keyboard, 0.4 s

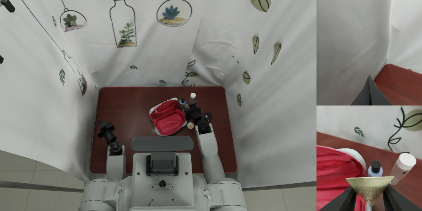R 179 1199 539, -35 46 82, 92 1 39, 39. L -357 1129 419, -57 7 82, 82 4 57, 0. Camera 1346, 0 91 41, 100 1 0

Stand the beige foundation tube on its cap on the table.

R> a78 r7 s52 q19 l1 x13
